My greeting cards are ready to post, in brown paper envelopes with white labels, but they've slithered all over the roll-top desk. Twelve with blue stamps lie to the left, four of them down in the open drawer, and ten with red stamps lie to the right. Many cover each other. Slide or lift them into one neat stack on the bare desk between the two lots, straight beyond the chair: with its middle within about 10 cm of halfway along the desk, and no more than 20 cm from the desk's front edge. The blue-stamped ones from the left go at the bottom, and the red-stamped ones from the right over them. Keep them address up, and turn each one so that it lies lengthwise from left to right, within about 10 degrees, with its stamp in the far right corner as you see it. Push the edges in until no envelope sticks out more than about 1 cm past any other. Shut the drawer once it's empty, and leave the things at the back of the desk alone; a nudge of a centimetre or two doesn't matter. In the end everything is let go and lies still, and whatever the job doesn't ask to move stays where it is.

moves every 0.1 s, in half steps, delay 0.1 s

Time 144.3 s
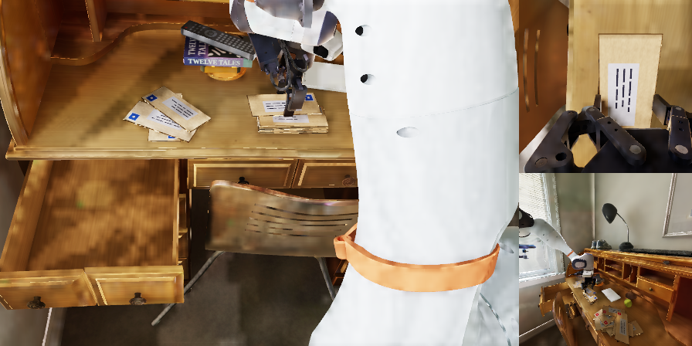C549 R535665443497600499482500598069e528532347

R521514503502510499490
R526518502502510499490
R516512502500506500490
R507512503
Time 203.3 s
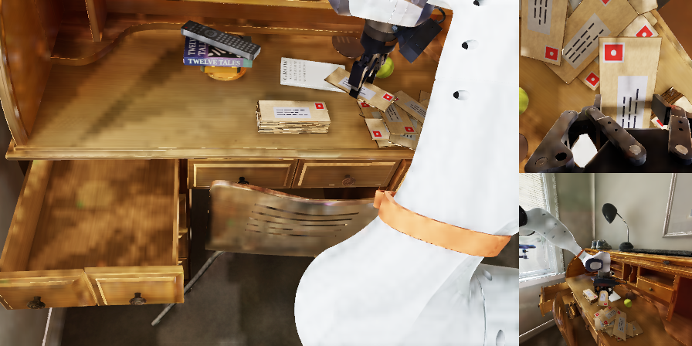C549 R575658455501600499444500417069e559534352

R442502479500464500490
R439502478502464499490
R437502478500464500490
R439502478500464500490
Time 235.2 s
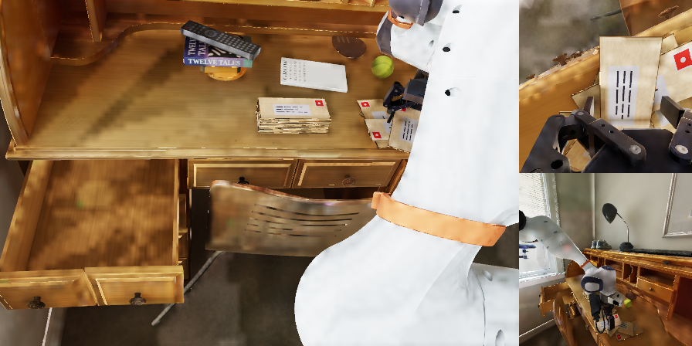C549 R610675444499600502405498531087e565541356

R499502503500500500460
R499502503500500500460
R499502503500500500461
R501502502500500500471
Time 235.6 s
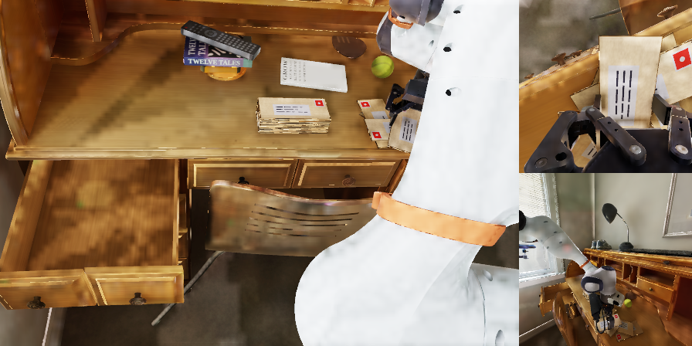C549 R610675444498600503405498531069e565541356

R500488500500500500471
R500474500500500500471
R492448498497500499490
R484434494494500499490
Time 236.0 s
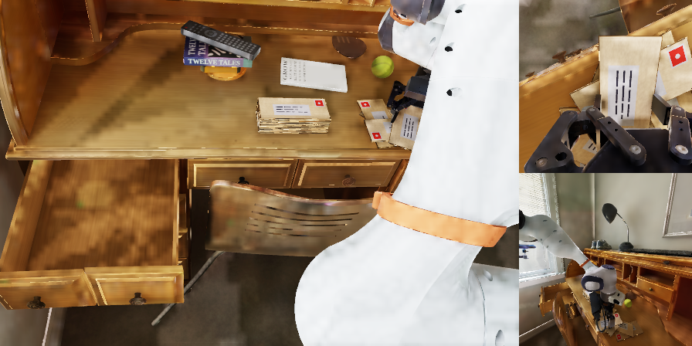C549 R610670444498600503405497531069e564539355

R474436493493500497490
R471448496493500497490
R484474494
R497490495
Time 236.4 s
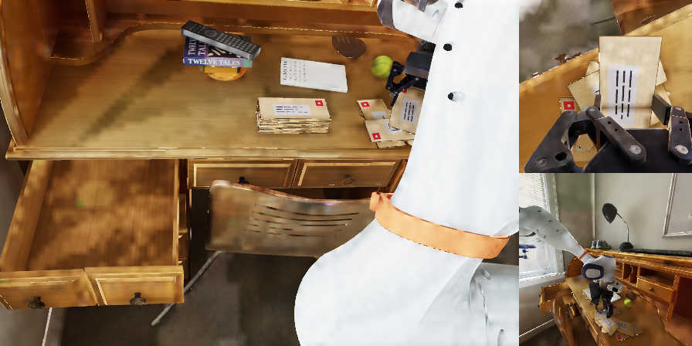C549 R604659445499600499405500531069e561534352

R506500494
hold
hold
hold
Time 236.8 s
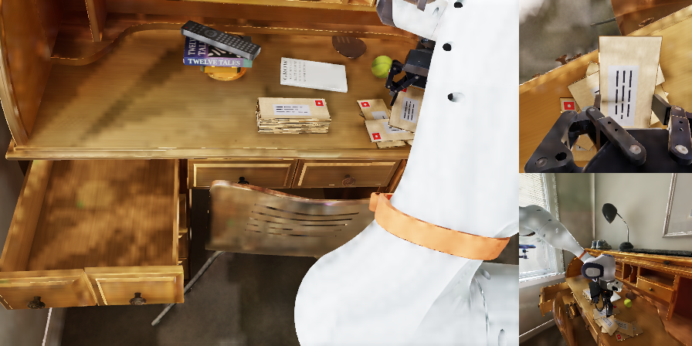C549 R605660444500600499405500531069e560533351

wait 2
R476498500500512500490
R454498500500526500490
R432498500502532499490
R434498499502532499490
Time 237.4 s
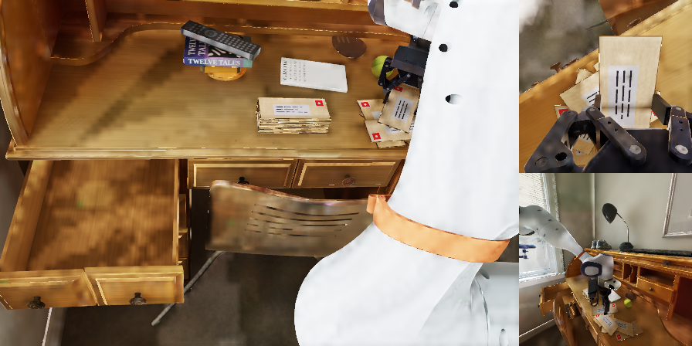C549 R599659444500600499410500543069e558532351

R437498496500532500490
R437496499500534500490
R435496500500534500490
R434496499500534500490
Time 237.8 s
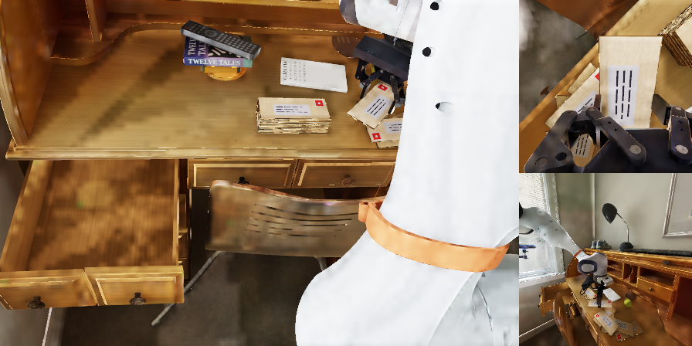C549 R585659444500600499423500564069e550530349

R438498498500534500490
R438496498500532500490
R437498499500532500490
R435498500500534500490
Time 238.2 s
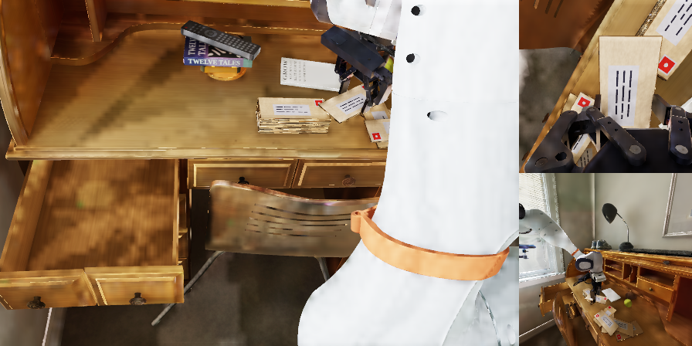C549 R569658443500600499444500583069e543529347

R437498499500534500490
R437500499500534500490
R437502499500534500490
R437504499500532500490
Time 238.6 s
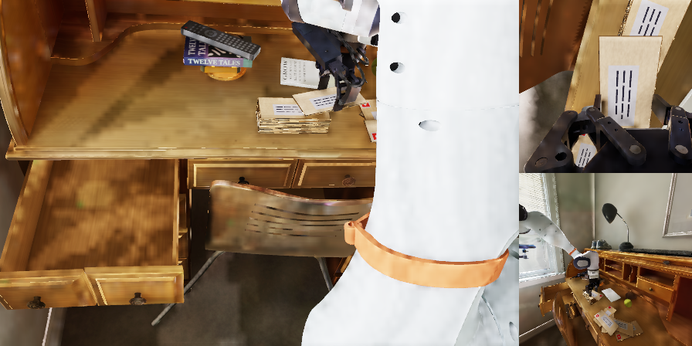C549 R557658443499600499464500593069e537528346

R442508500500530500490
R450510500500528500490
R468508502502518499490
R475510502502510499490
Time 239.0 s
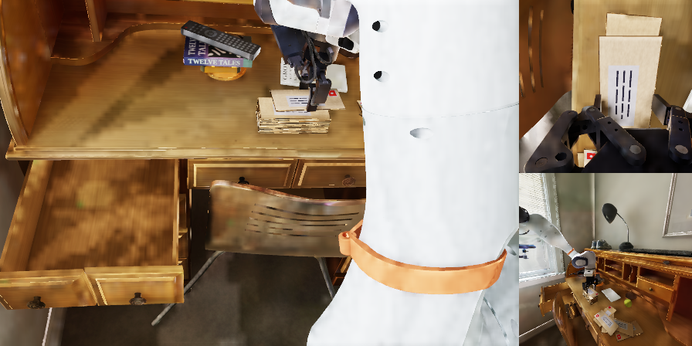C549 R545659443499600499484500599069e531529345

R479512502500508500490
R479516502500506500490
R486510505
R492510503
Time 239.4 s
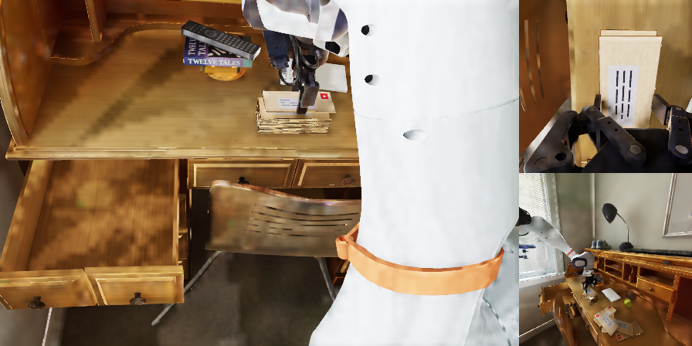C549 R541661443500600500489500599069e529530345

R497512502
R495518503
R495516503
R496512505
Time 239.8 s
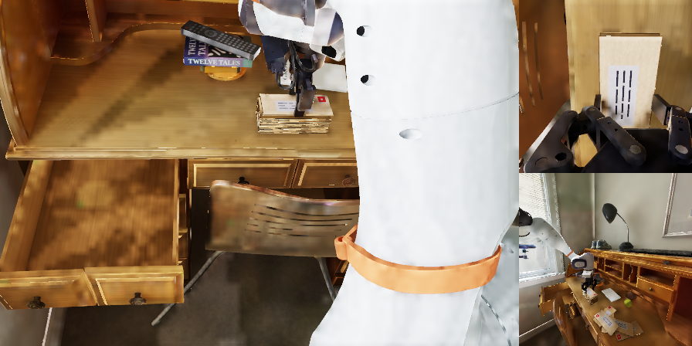C549 R540664442500600500489500599069e528531346

R498510504
R498508504498502501519
R498504504498502501519
R498500504501500502519
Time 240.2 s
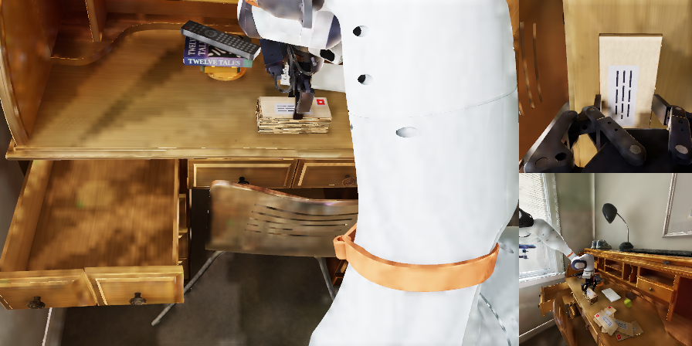C549 R540665443500600499490501599076e528532347

R499500503501500502512
hold
hold
hold
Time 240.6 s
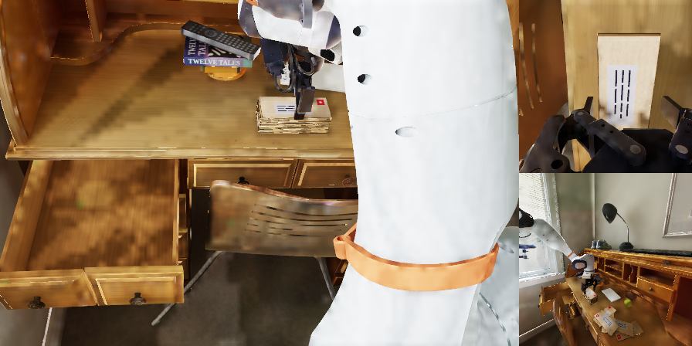C549 R540665443500600500490500600088e528532347

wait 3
R502480499
R506462498
R529450497
R549456494
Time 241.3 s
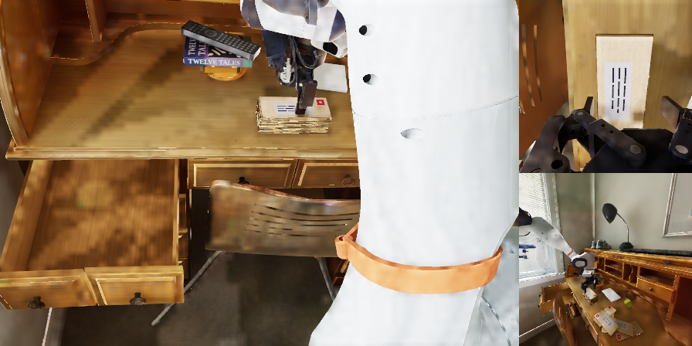C549 R541660443499600500490500599088e529530346

R564474495
R563482496
R565488497
R565490497502498499500
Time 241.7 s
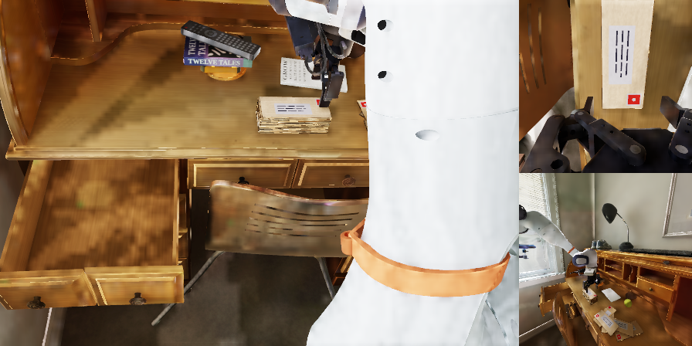C549 R555654443499600500490500600088e535527344

R567492496
R565494497
R565496497
R567494499501498502500
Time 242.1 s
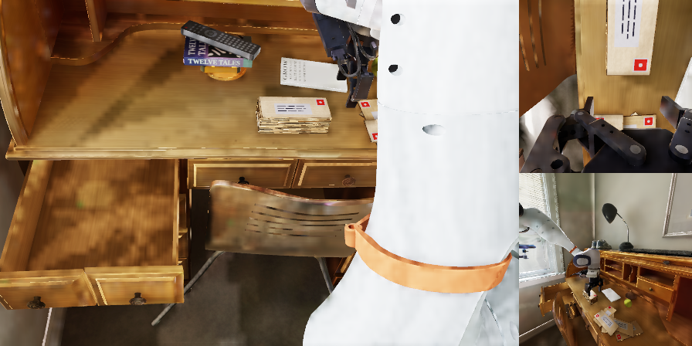C549 R568653443499600501489499599088e539526345

R567494499
R565496500
R563498501
R563498501
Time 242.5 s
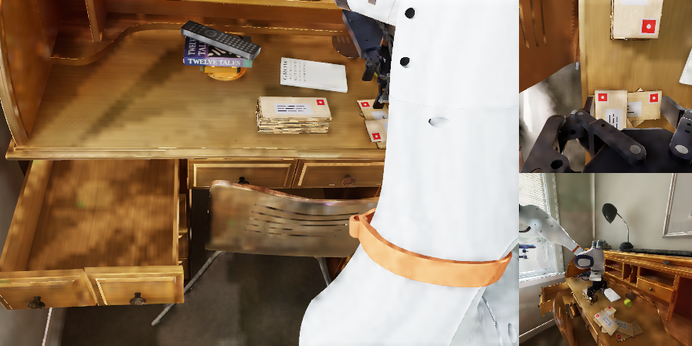C549 R584652442498600501489498599088e545527346

R568496500
R565494500502498499500
R537498501
R530500502
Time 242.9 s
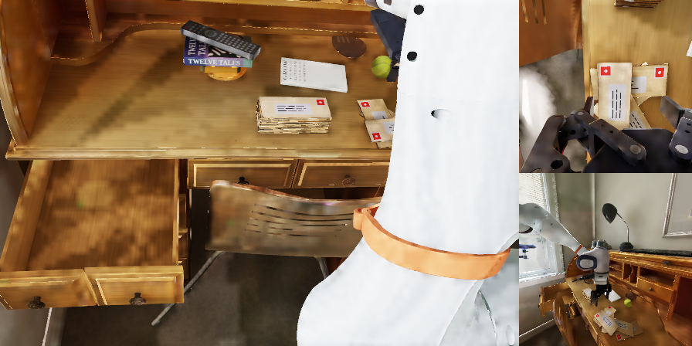C549 R596651442499600502488498599088e550528348

R533500502
R543500500
R529500497
R516500502
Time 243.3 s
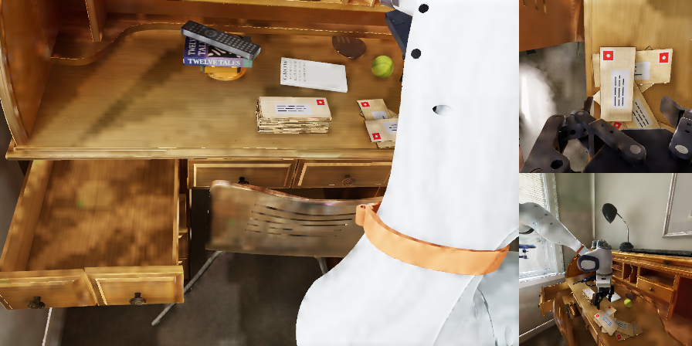C549 R603650441499600502488498599088e552529348

R514500503
R520500501501500502500
R519500499
R514500500
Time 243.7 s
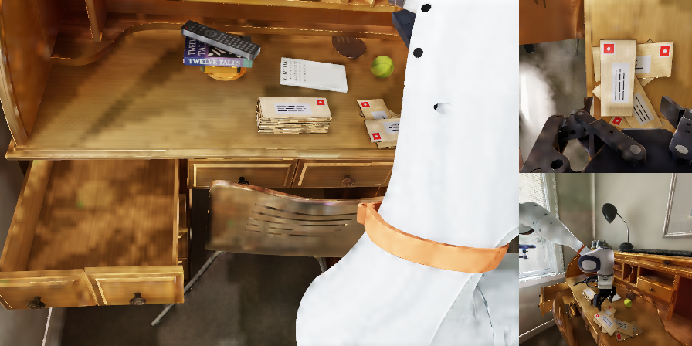C549 R606650442498600503488497599088e553529349

R513500501
R514500503
R511502502
R506502501
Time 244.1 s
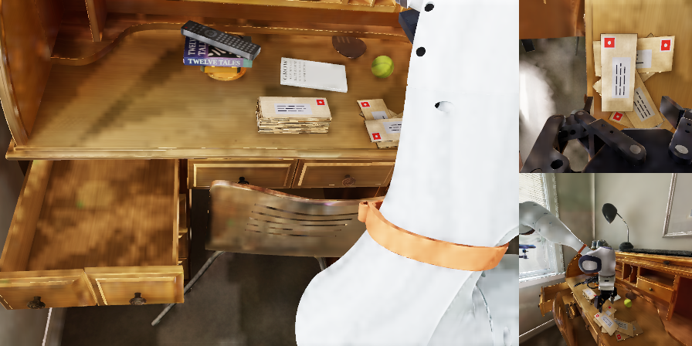C549 R609650442498600503488497599088e555530349

hold
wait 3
R494522499502500496500
R487544499503500493500
R483564500503500491500
